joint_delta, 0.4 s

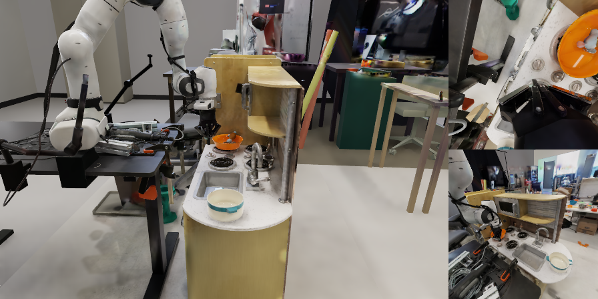R joints 21 39 0 -131 -5 169 85, 467 186 90, 1 -1 -100, 86 51 0, 0. Camera 664 -1162 564, -8 93 -35, 100 9 0

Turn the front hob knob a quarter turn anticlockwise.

R512568502535531530536499
